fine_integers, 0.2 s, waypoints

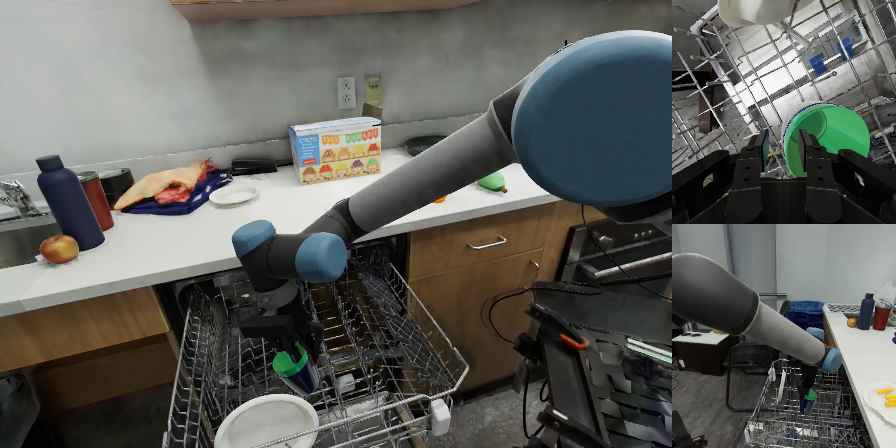R 734 60 -177, -21 -4 -98, 96 19 -21, 28. Camera 444 457 366, 39 -80 -45, -91 -41 -7
73374,6036,-17722,-19072,-23100,2417,2764

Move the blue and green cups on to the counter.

73208,5957,-18426,-19084,-23070,2428,2774
